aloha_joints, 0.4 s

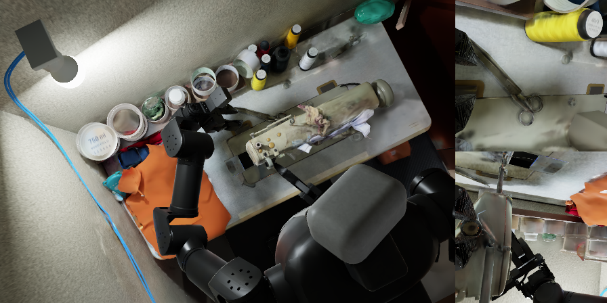R joints 40 -24 48 -113 102 32 -21, 225 3 123, 91 41 -4, 0 10 99, 18. L joints -32 26 -38 -91 -10 41 -80, 430 38 70, -14 -64 -75, -98 -2 20, 32. Camera 248 165 1269, 8 -4 -100, -44 -90 0
[-0.559, 0.447, -0.656, -1.589, -0.180, 0.709, -1.397, 0.35, 0.696, -0.417, 0.830, -1.965, 1.782, 0.561, -0.365, 0.19]

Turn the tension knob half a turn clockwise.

[-0.559, 0.447, -0.656, -1.589, -0.180, 0.709, -1.397, 0.36, 0.681, -0.417, 0.822, -1.946, 1.653, 0.510, -0.476, 0.12]
